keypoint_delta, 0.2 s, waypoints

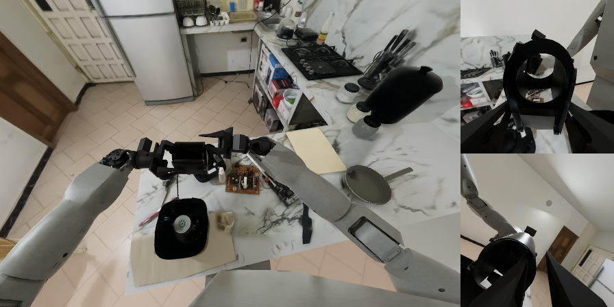R -90 382 305, -93 -34 -15, 6 -55 83, 30. L -164 454 281, 100 0 1, 1 7 -100, 79. Base. Head 0 56. Camera 734, 0 83 56, 100 0 0

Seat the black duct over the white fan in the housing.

R500500500500503497501498504 L500499500499497541500503460 B500500500
